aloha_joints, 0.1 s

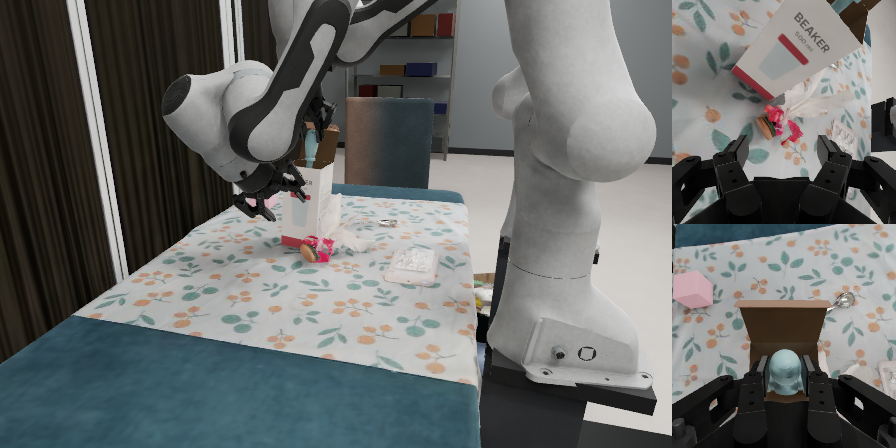R joints -80 -23 106 -115 -4 114 73, 504 -50 271, 7 -46 -89, -100 -1 -8, 29. L joints 16 16 -15 -126 -44 118 42, 486 127 151, -19 -68 -71, -76 -35 54, 65. Camera 70 931 437, 33 -88 -34, -93 -36 0
[0.282, 0.286, -0.254, -2.207, -0.772, 2.053, 0.741, 0.76, -1.404, -0.406, 1.846, -2.013, -0.077, 1.988, 1.273, 0.34]

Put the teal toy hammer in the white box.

[0.282, 0.286, -0.254, -2.207, -0.772, 2.053, 0.741, 0.76, -1.465, -0.473, 1.912, -2.059, -0.029, 2.098, 1.274, 0.00]
